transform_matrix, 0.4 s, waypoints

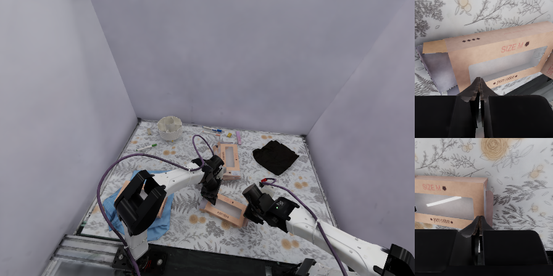R 200 -105 66, 42 8 -90, -31 -92 -23, 0. L 243 36 48, -1 -37 -93, -30 -89 36, 0. Camera -42 64 805, 66 4 -75, 10 -99 3
right matrix: 0.853 -0.309 0.420 0.200 -0.375 -0.923 0.085 -0.105 0.362 -0.230 -0.904 0.066; gripper: 0.000
left matrix: 0.955 -0.295 -0.008 0.243 -0.277 -0.885 -0.374 0.036 0.103 0.359 -0.928 0.048; gripper: 0.000

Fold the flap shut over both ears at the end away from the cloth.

right matrix: 0.853 -0.308 0.422 0.192 -0.381 -0.919 0.099 -0.121 0.357 -0.245 -0.901 0.036
left matrix: 0.955 -0.296 -0.018 0.242 -0.285 -0.900 -0.330 0.044 0.081 0.320 -0.944 0.037
